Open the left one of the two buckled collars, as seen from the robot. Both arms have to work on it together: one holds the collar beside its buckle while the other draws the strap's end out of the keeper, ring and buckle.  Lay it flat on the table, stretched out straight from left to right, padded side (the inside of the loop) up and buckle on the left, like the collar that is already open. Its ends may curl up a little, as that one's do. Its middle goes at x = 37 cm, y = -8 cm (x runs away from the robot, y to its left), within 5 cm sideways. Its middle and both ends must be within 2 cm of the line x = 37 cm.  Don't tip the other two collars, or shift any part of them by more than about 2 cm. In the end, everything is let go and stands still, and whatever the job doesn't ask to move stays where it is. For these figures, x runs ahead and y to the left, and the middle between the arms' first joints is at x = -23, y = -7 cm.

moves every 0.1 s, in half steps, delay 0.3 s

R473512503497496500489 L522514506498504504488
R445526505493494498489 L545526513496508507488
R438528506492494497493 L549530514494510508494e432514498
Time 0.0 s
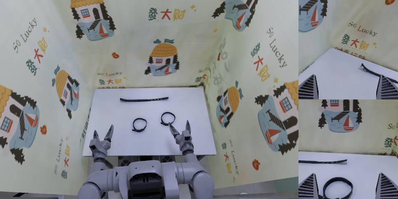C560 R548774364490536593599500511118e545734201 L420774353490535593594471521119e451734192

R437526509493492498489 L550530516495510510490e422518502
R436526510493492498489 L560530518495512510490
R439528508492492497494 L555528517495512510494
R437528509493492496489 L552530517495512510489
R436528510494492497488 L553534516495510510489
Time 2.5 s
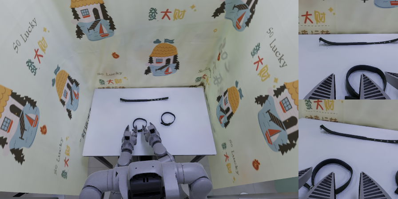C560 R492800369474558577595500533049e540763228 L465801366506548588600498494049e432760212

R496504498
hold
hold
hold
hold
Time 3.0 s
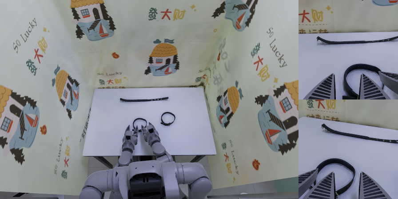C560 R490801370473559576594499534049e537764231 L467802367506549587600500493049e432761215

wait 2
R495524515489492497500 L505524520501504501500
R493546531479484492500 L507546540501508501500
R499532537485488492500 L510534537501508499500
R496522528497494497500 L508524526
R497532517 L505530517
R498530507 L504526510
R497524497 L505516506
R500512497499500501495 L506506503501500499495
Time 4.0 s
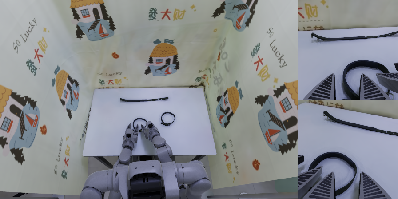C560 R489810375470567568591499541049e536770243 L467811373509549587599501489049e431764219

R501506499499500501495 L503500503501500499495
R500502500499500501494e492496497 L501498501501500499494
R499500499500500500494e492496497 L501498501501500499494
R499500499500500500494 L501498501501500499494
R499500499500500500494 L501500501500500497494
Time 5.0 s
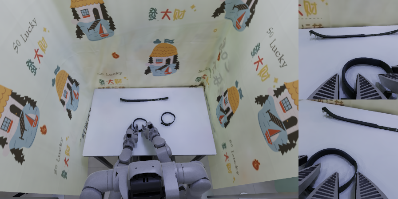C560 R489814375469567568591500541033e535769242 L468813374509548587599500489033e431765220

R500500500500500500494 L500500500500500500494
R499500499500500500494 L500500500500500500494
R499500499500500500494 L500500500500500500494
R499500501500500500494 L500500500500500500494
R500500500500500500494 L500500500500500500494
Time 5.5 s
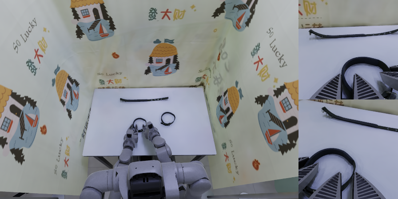C560 R489814375470567568591500541022e535769242 L468814374510548587599500489021e431765220

R500500500500500500494 L500500500500500500494
R500500500500500500494 L500500500500500500495
R500500500500500500495 L500500500500500500495
R500500500500500500495 L500500500500500500495
R500500500500500500495 L500500500500500500495
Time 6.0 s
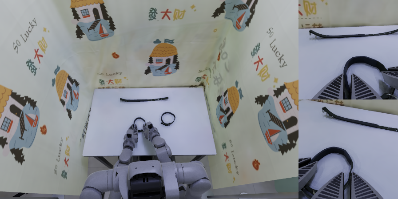C560 R488814375469567568591500541012e535769242 L468814374510548587599500489012e431765220

R500500500500500500495 L500500500500500500495
L500500500500500500495
L500500500500500500495
L500500500500500500507
R497500514500486500507 L490500507500504500500
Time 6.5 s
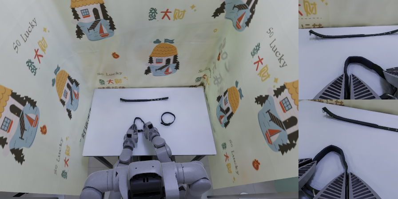C560 R488814375469567568591500541003e535770243 L468813374510548587599500489008e431765220

R492500527500470500500 L478500512500510500500
R499500537500464497500 L471500516500512500500
R504498540502464496500 L471500516499512501500
R507498543503466497500 L471500516500512503500
R507498546503466497500e562510590 L470500517500510503500
R505498547503466497500 L470500517499510501500
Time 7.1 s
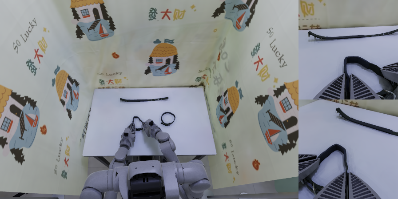C560 R485813378455567559580502559003e546775255 L464813376516548586598499482007e426765222

R507496548503466497500 L470502517499512501500
R505496547503466497500 L470502517501512501500
R504494545503464497500 L474500516500512500500
R504494545503464497500 L475496518500512500500
R504494548503466497500 L475496518500512500500
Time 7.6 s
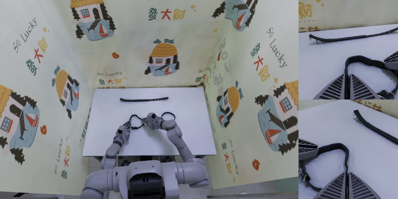C560 R483814386438567542557501582003e561776277 L457813380524548584596500473007e417765226

R499494542503468500500 L478498515500512500500
R500492538503474500500 L483498514500510500500
R500492530501478499500 L485496514501508501500
R499492520501488499500e522474545 L491496508
R501492518503490500500e526476536 L493496507
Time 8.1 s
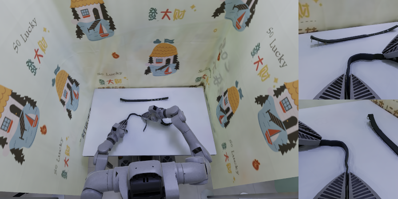C560 R482814394429567522530501595003e569771298 L451813383532549581593499463007e410765231

R505494520503488500500 L494496508501504499500
R502494520503488500500 L493494510
R495492515500488500500 L491494508500504500500
R495492513500488500500e513474537 L493496507500506500500
R495492515501490501500e517470539 L493498507
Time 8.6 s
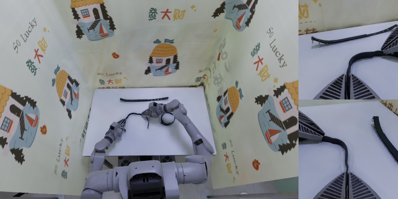C560 R482814398427567513517500599003e573765309 L448813385535549580592500460007e406764233

R506492521503496500500 L497496506
R507492516 L500496503
R500494506 L501496501
R499494501 L501496501
R497494500 L501496501
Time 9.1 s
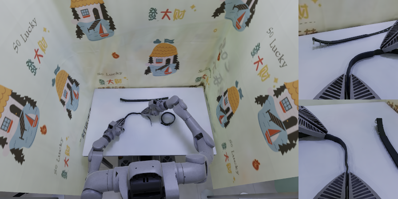C560 R481813400426567507510500599003e574761315 L446813386537549579591500458007e404764235

R497496500 L501496501
R497496500
hold
hold
hold
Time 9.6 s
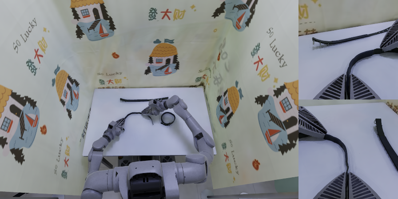C560 R481813400426567507510500599003e574761316 L446813386537549579591500458007e404764235

hold
R500500500500500500521 L500498500501500499505
R500500500500500500521
R500500500500500500514 L499504499
L499504499
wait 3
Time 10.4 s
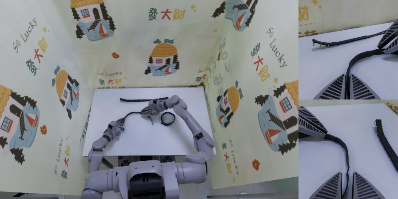C560 R481813400426567507510500599022e574761316 L446812386537548579591500458006e404764235

R500476500500500500507
R500452500500500500507
R501456501516502496507
R501472504530504494500e547502465
R503490494534504493500e548508449
R505494490534504490500
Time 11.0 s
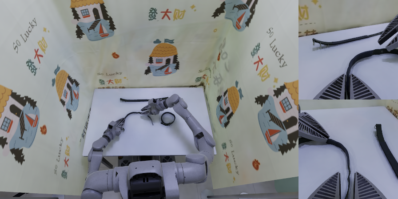C560 R480807400426567509510498599028e576760315 L446812386537548579591500458006e404764235

R503492492536506491500
R502490490534506493500
R502494487534504493506
R500494489534504493506
R496496484534504493506
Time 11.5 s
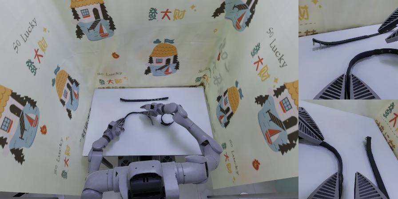C560 R479801401431564533512466593030e584762305 L446812386537548579591500458006e404764235

R492496483534504493500
R492494483534504493500
R492494483534504493500
R492496483534504493500
R492498483534504493500
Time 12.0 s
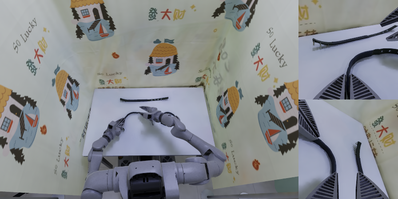C560 R478797399436554555513437577036e589764291 L446812386537548579591500458006e404764235

R491498481534504493506
R489498483534504493506
R491502484534504493506 L500482500499500501500
R493508487534506493500 L500464500496500501500
R492512488534506493500 L500456500494500503500
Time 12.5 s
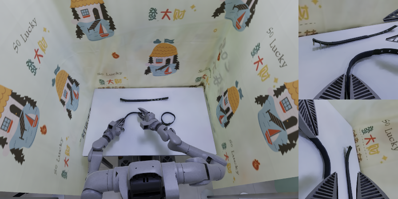C560 R475795396441537572510415552039e591765280 L446812386537548579591500458006e404764235

R492514488534506493500 L500454500
R497514494519504496500 L500472500
R500516497516504496505 L500476500497500503500
R500510500523504495505 L500474500
R499518496520504495500 L499470501496498501500
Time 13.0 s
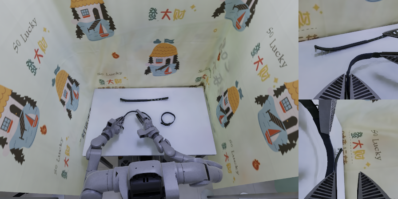C560 R472795393445516582507403524043e587768272 L446804386537550578591500458006e403764237

R501512499511502498500 L499484501
R501506499 L497486503
Re493502490 L497486500
Re493502490 L497486500
R501504499 L500490500499500501500
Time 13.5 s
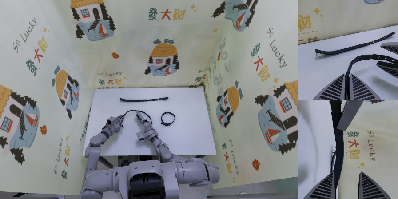C560 R472797393448506585505401510046e583770270 L447799386536553577591499458006e402764240

R503504500 L500490500
L500490500
L499490499497500503500
L499492499
L499494501
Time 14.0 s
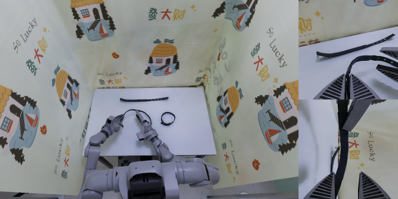C560 R472797392447506585505401510046e582771269 L446795386535553577591499459006e401765242

hold
hold
hold
hold
hold
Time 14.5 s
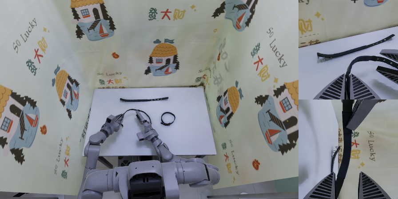C560 R472797392448506585504401509046e582771269 L446794386535554577591500459006e401765244

hold
R488504514500506497500
R479508528500512497500
R473504536501514499500
R477502537501514499500
R485500525501508499500
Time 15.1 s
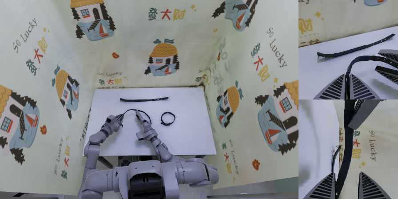C560 R471799394450507586503400509046e579772269 L446794386535554576591500459006e401765244

R488498522501508499500
R491500522500508497500
R488498522500508497500
R489496518501506499500
R493484510502502490495
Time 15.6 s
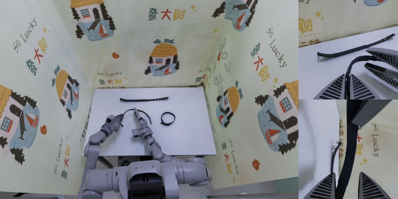C560 R467800401458507591502400509046e568776272 L446794386535554576591500459006e401765244

R497472503502500482495
R501476504502502487492
R503486506503502497492
R501494501501500501492
R500496500500500500492
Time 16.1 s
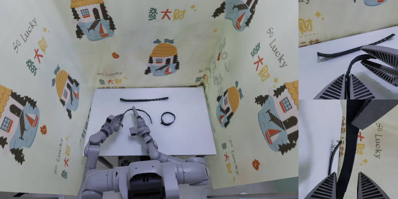C560 R466798403461510592493401508041e565776275 L446794386535554576591500459006e401765244

R500498500500500500492
R499498501500500500492
R500496500501500501492
R500498500500500500492
R500502500500500500492
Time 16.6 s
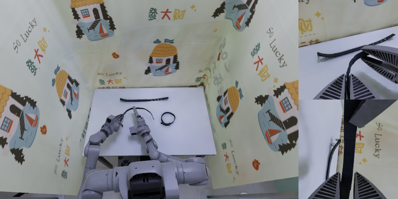C560 R466797404462510592493401508025e565776275 L446794386535554576591500459006e401765244

R500504500500500500492
R500502500500500500495
R499502499499500501495
R499502499499500501506
hold
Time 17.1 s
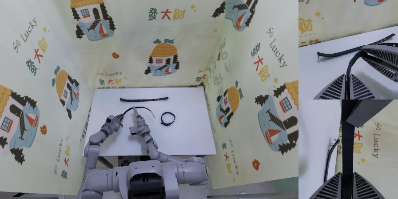C560 R466796404462509592493400507020e565776276 L446794386535554576591500459006e401765244

hold
hold
L500500500500500500522
L500500500500500500522
L500500500500500500514
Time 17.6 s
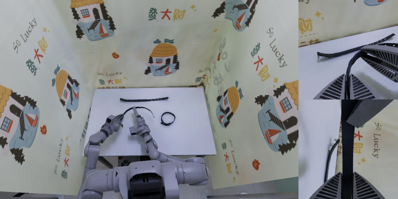C560 R466797404462509592493400507020e565776276 L446794386535554576591500459006e401765244

hold
hold
hold
hold
L493474493500500500507
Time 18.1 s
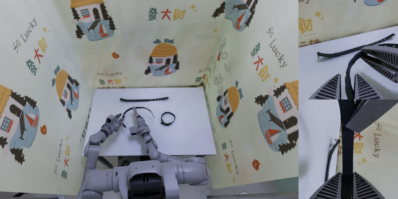C560 R466797404462510592493401508020e565776275 L446794386535554576591500459026e401765244

L485448487500500500507
R511500503500500489500 L467450476503494497507
R522500506501500480500 L453464467507490496500
R525496509504500480500 L462480465504492496500
R519496509492500488500 L462488459504492496500
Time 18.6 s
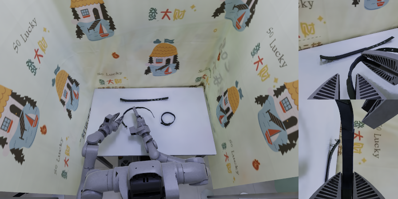C560 R466797404462510592492401508020e565776276 L443788385534554577591500459032e400764243

R513500505479500492500 L455488455507490496500
R508492506480500496500 L463496455506490497500
R511488509480500496500 L463500452504490496505
R511494506476500495500 L455500446507490496505e543456408
R508492506479500495500 L462502451506490495500e540456419
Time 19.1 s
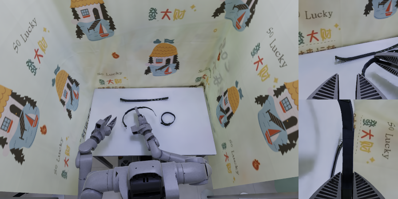C560 R470799404463524590481403518020e570775280 L431781376528548583595500468034e406760226

R507494507476500495500 L480510470500494497500
R510498507469502493500 L492508488
R511492509469502493500
R507490510468500495500
R507492510468500495500
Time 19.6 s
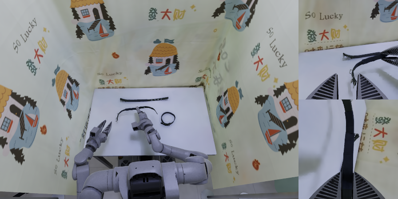C560 R473800404466548581476413542020e570773291 L424781367524544587597499474038e414753211

R508490512469500493500
R507494510468500492500
R508496512466500493500
R507496513468500495500
R526486533472504491500
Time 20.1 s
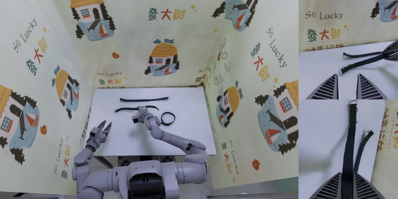C560 R475801404470570564472429565020e566768306 L424781367524544587597499474038e414753211

R525486548473508495500e498416595
R525492556472510499500
R523504557470510500500
R518512546467508500500
R512504530482504501500
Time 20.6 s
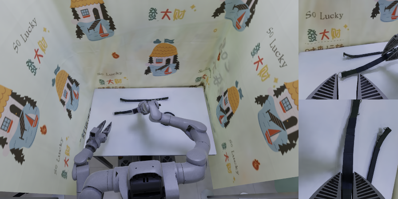C560 R477804406473588539471454584020e566751330 L423781367524544587597499474038e414753210

R512500527484504501500
R512512519480506502500e486458532
R513510526482506501500e483454532 Le492492497
R512500524492504500500 Le490492495
R508500517493502498500
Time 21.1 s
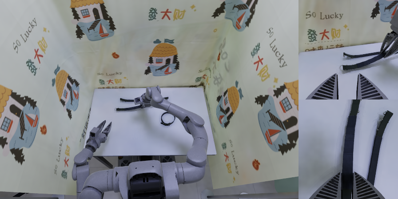C560 R481808413474595519476475594020e560743339 L423781367524544587597499474038e414753210

R507510507489502500500
R507510504489502500500e495468518
R506508503492502500500e504466519
R512496519497502500500
R512498516494502500500
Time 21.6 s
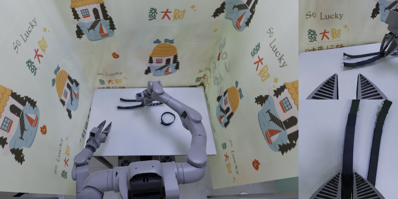C560 R482811416474596508479486597020e556737343 L423781367524544587597499474038e413752210

R508506506492502500500
R503504503494502500500e495474513
Re504476510
R508490514
R505494509
